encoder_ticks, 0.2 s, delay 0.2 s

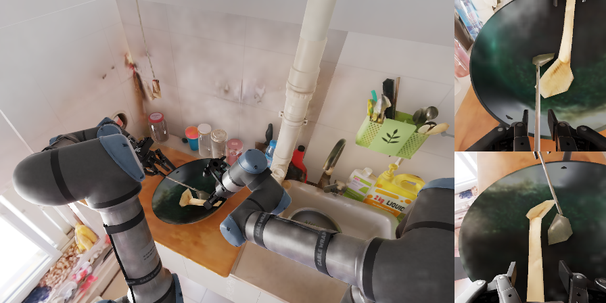R joints -39 -95 -120 -30 100 -3, 417 78 177, 12 42 -90, 84 -52 -13, 62. L joints -61 -118 -91 -95 56 148, 576 305 129, -13 -71 -69, -95 28 -11, 30. Camera -84 4 949, 70 3 -71, 7 -100 3
1608,966,681,1703,3185,2011,62,1358,704,1016,968,2687,3737,30

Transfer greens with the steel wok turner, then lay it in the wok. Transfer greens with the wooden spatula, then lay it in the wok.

1608,965,681,1704,3185,2011,62,1358,720,1029,941,2687,3737,31
